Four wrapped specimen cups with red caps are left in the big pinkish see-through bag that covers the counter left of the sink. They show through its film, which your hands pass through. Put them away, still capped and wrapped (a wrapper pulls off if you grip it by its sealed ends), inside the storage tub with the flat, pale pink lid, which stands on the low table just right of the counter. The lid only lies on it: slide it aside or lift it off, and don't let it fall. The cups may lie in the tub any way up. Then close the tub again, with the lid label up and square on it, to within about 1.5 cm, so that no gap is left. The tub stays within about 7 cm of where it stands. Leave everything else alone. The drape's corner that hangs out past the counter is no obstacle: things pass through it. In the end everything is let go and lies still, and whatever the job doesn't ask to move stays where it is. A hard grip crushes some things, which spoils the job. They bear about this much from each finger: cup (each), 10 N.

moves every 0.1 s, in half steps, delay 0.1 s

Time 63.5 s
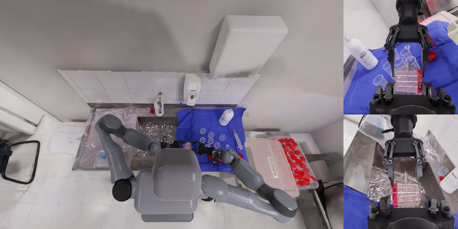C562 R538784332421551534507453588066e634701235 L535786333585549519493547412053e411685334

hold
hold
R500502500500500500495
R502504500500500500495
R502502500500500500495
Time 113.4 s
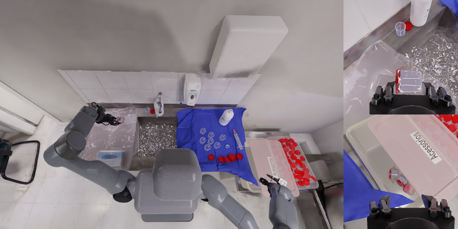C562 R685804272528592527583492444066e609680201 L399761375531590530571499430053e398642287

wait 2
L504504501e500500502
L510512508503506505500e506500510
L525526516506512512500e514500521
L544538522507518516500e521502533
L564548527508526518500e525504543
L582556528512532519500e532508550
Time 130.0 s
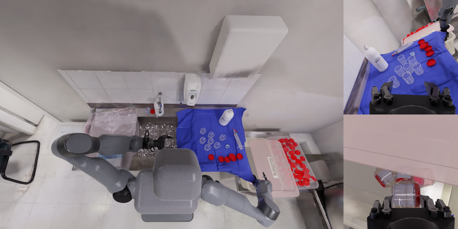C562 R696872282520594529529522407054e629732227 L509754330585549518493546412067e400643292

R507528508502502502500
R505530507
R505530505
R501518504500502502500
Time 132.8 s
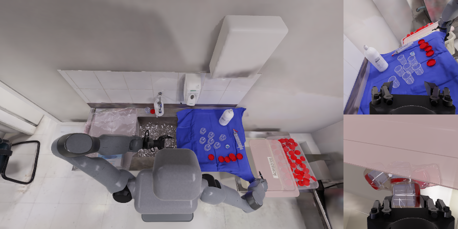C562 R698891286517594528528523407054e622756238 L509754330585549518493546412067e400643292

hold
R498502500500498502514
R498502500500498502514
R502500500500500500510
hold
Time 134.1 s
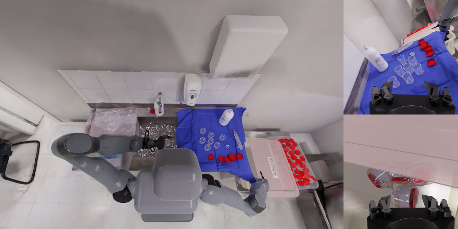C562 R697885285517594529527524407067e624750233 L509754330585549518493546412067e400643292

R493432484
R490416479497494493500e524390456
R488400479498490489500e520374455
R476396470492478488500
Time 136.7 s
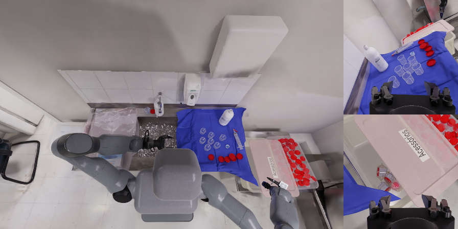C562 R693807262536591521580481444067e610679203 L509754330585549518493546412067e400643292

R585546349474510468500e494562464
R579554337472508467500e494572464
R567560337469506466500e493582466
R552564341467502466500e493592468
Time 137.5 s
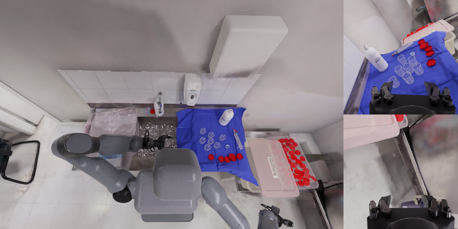C562 R719827206579560487554422469067e607710192 L509754330585549518493546412067e400643292

R475582513477470474500e490608506
R460580549481466475500e489604512
R452576577486464479500e490598518
R443572600492462482500e491590523
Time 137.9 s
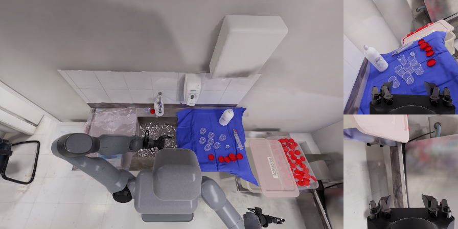C562 R714840210592540499540408495067e605730193 L509754330585549518493546412067e400643292

R441562608495464485500e492578527
R440554603499468487500e492568527
R447542593500472490500e495554523
R458532570501478494500e496540520
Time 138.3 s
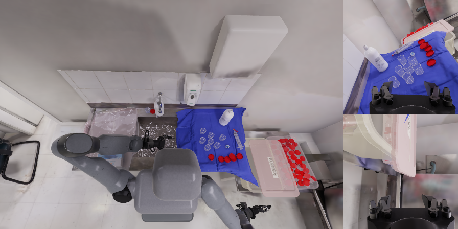C562 R703850231593529522528404507067e604744197 L509754330585549518493546412067e400643292

R474518541501488496500e497524512
R491508514e499510506
R497504503
hold
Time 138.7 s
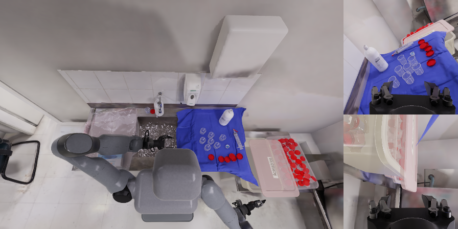C562 R698853238592526529525404509067e603749199 L509754330585549518493546412067e400643292

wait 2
R506504501e499508504
R521506507504500493500e497528516
R538508513507500487500e493554533
R547512521508500483500e489572549
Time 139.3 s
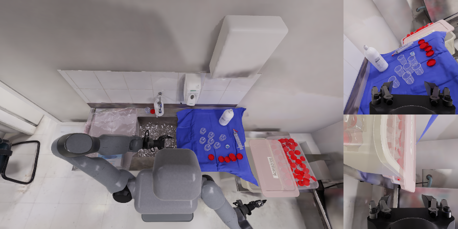C562 R701854239593523530521403508067e603752202 L509754330585549518493546412067e400643292

R548510525508500481500e487580561
R541512528508502483500e485580568
R533510528505502485500e484572570
R523508526505502489500e488556563
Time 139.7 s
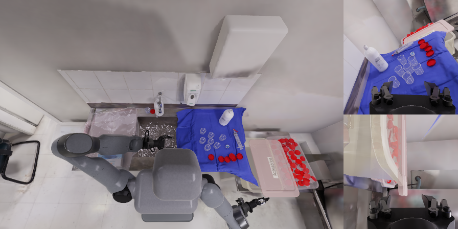C562 R710855244595510531509400503067e600766212 L509754330585549518493546412067e400643292

R513506515504502493500e492536543
R504502509e495516521
hold
hold
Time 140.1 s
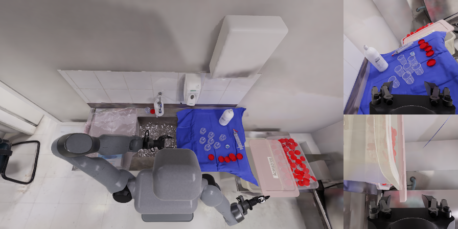C562 R713856247595505531505400501067e599773220 L509754330585549518493546412067e400643292

hold
hold
R500500500500500500460
R500500500500500500460
R500500500500500500460
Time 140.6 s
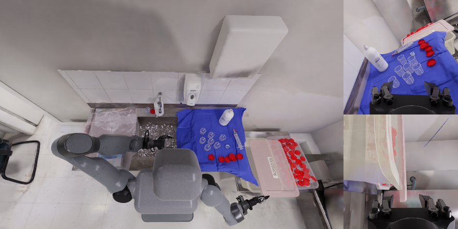C562 R713856246595505531505400501046e599773220 L509754330585549518493546412067e400643292

R500502500500500500464
R500502500500500500476
R500500500500500500491
R500498500500500500492
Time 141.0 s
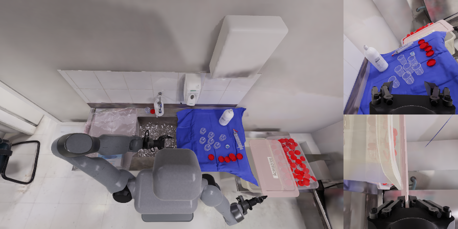C562 R712856246595505531505400501009e599773220 L509754330585549518493546412067e400643292

R502498500500500500492
R502498500500500500492
R502484500508500502492
R502470500514500503492
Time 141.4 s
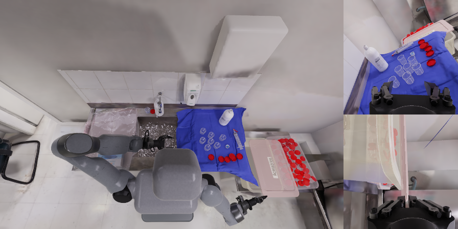C562 R712856246595505531506400500009e599772219 L509754330585549518493546412067e400643292

R492474500510500502492
R480484500e484488464
R471492500e476496468
R469498491
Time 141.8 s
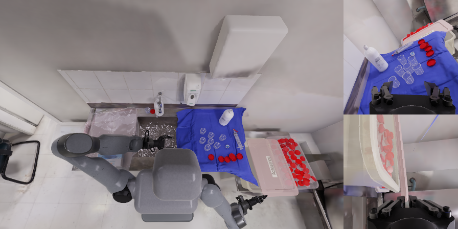C562 R710852247595505532507400496010e598769213 L509754330585549518493546412067e400643292

R479498493
R478498499
R473496500
R469498499
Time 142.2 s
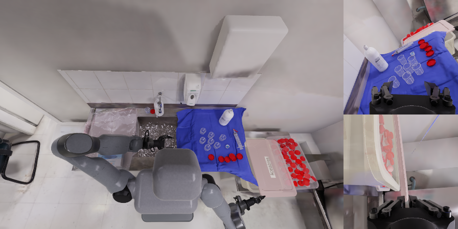C562 R705852246595505531507400495010e596768210 L509754330585549518493546412067e400643292

R469496499
R471496500
R469498499e480498481
R469498499e478500481
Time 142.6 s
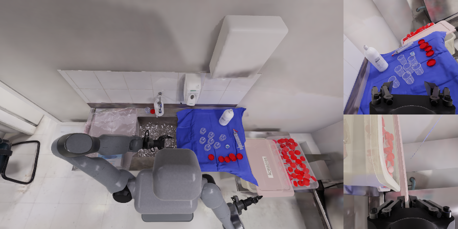C562 R699852247595505531507400495010e594766206 L509754330585549518493546412067e400643292

R468498495
R470496495
R471496500
R470498504
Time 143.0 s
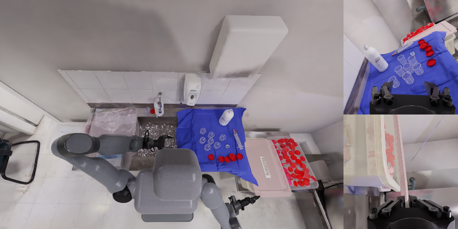C562 R693852246595505531507400495010e591766203 L509754330585549518493546412067e400643292

R470498506
R470498508
R470498508500502500491
R472498506
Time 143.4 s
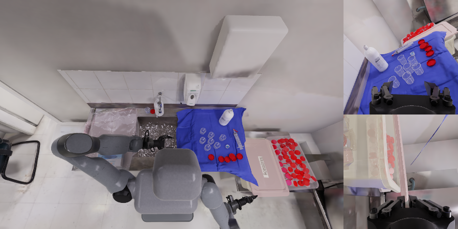C562 R688852247595505530507400495010e589765201 L509754330585549518493546412067e400643292

R481500504
R488498508
R491498514
R492498519e486506497
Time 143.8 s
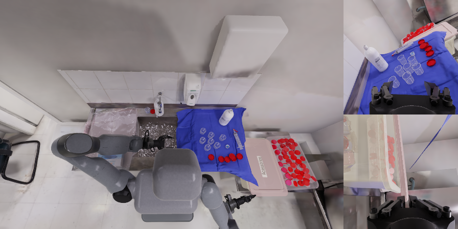C562 R685851248595505529507400495010e588765200 L509754330585549518493546412067e400643292

R492500519e484508497
R493500513
R495498511
R495498513
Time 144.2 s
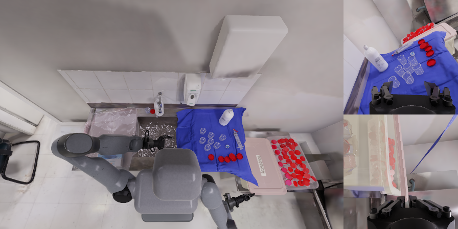C562 R684852251595505530507400495010e586766200 L509754330585549518493546412067e400643292

R495498515
R495498515
R495502511500498500491
R498506508498498500491
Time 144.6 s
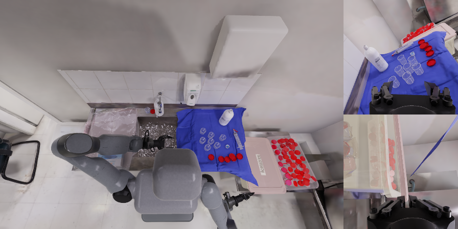C562 R683851253595505530507400495010e586767200 L509754330585549518493546412067e400643292

R499510504497500497491
R499508504
R497508503496500499491
R498510502
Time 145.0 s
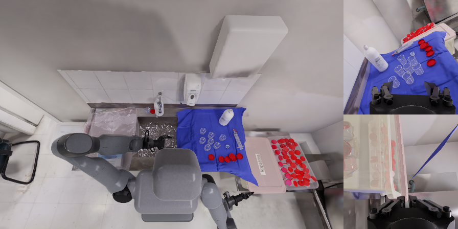C562 R683853253595505530506400497010e586768202 L509754330585549518493546412067e400643292

R498512500494500499491
R498512500
R498508502
R498504502
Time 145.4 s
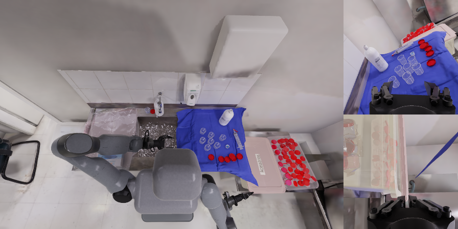C562 R683855253595505530505400500009e586769203 L509754330585549518493546412067e400643292

hold
hold
R498500502498498500540
R498500502498498500540
R498500500500500500540
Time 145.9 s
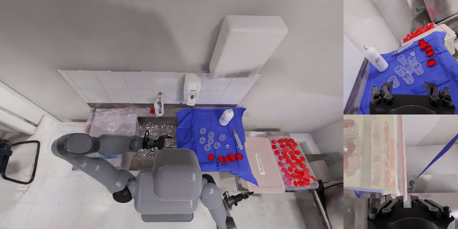C562 R683855254595505530505400500025e586770203 L509754330585549518493546412067e400643292

R498502498500500500521
R500502498500500500508
hold
hold
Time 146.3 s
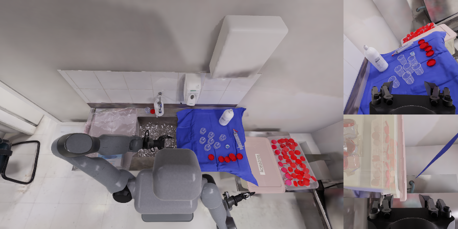C562 R683855253595504530504400500056e585769203 L509754330585549518493546412067e400643292

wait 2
R488496497
R479490493
R474486490
R474484488
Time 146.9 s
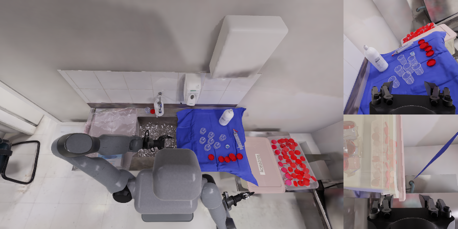C562 R680854253595504530505400500056e585768201 L509754330585549518493546412067e400643292

R474484488
R483488492
R476474472493494511500
R463454453489486522500e507382415
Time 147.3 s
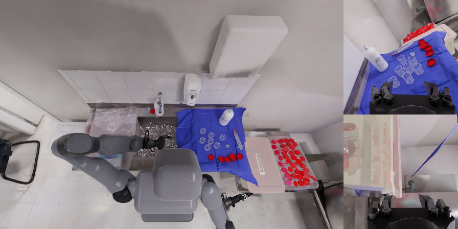C562 R675851251595506531507400501056e584763196 L509754330585549518493546412067e400643292

R466444431484482527500e519348414
R475442429482482527500
R479444438482480527500
R481444440484480527500
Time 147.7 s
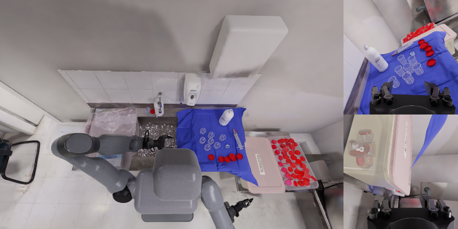C562 R668843240587528540525404512056e587737183 L509754330585549518493546412067e400643292

R483452447484482525500
R486458454485484519500
R495474474492492510500
R502490490
